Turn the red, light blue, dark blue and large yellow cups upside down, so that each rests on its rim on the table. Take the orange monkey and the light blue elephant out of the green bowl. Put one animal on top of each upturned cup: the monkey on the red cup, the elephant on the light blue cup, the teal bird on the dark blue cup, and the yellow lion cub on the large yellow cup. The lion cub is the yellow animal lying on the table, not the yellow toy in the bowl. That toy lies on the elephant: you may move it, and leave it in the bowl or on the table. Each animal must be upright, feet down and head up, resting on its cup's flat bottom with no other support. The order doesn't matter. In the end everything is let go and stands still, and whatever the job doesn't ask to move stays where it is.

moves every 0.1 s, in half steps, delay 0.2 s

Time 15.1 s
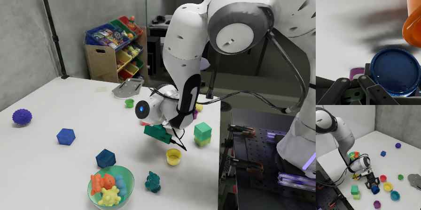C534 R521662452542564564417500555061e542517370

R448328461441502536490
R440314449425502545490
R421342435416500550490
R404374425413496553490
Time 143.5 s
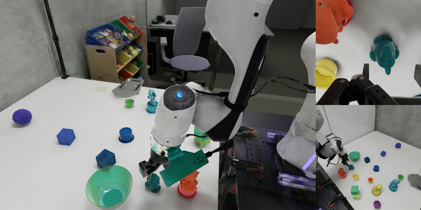C534 R498643356486597520416499446065e564485352

R495506513504494499500
R495506507
R499506501
hold
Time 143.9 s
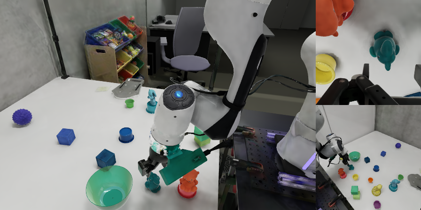C534 R497643357485597521417499444065e564485352

hold
hold
hold
hold
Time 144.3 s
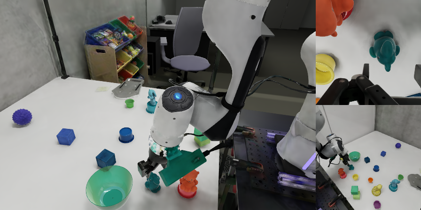C534 R496644357485597521417500443065e563486352

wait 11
R495522507
R492546512
R488568517
R484586515499498501500
R483582508
R483570502
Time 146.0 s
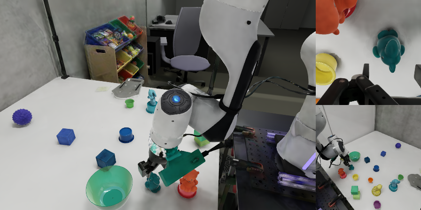C534 R496647360486597522417501444065e560489351

R483548497
R485528492
R488516492
R492510491
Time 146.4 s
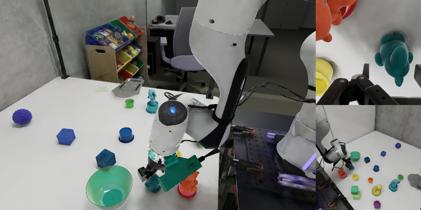C534 R495655362487597522419502442065e555495349

R495510491496502504460
R495510491497502503460
R496510493497502503460
R497510494499502501460
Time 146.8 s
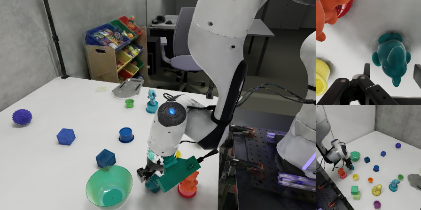C534 R495656362486597522419501442058e554496348

R497506497499500501460
R499504499500500500465
R500500500500500500474
R500500500500500500474
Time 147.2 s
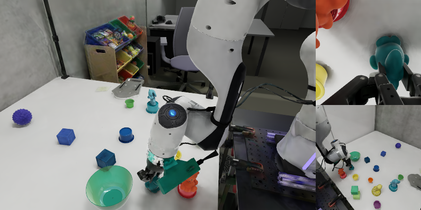C534 R494657361485597521418500442026e554497348

R500500500500500500474
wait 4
R499474501
R499448501
R489424518500494500490
R486404538500490500490
R473408580500476497490
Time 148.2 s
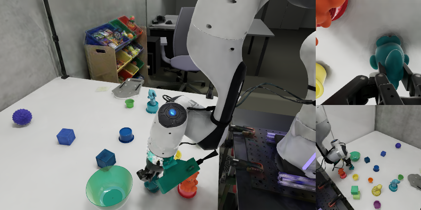C534 R493656361484597521418499442026e554496349

R464418615500466494490
R455434640499458493490
R447444649499454493490
R439450649500452494490
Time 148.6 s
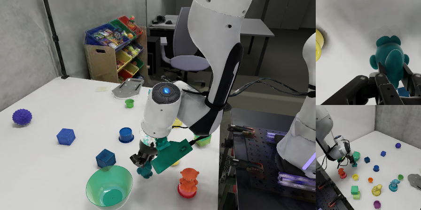C534 R486646371481596519425498434026e557491359

R435454642500452494490
R431456635502450496490
R427460630502450496490
R424466630502450496490
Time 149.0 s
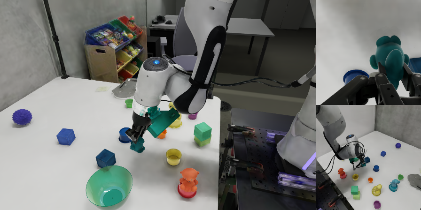C534 R477639395478596514442499419026e560491380

R423472631500450497490
R432492609497458497490
R443510585497464497490
R460534545497476497490
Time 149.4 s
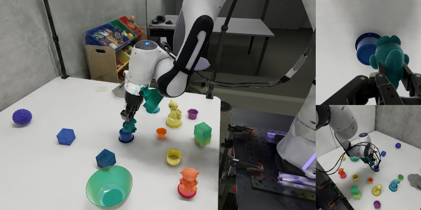C534 R466634416475596511462501408026e563494397

R474548513496484496490
R483538494496488496490
R488518492497490497490
R489500494499492499490
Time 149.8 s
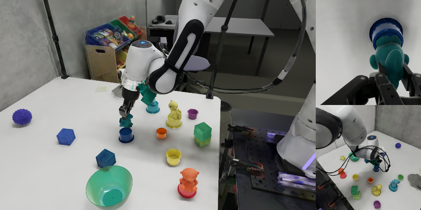C534 R462639425474596508471500404026e563501405

R490488498500494500490
R492484497500494500490
R494484497499494499490
R497488497
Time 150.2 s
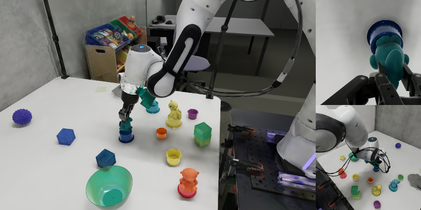C534 R461641425474596507472500404026e561504406

R501490499
R507494502
R508496503
R508496503
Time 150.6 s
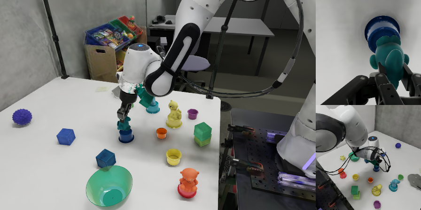C534 R459640424474596506474499403026e561504406

R507496502
R506496500
R504496499
R503498497
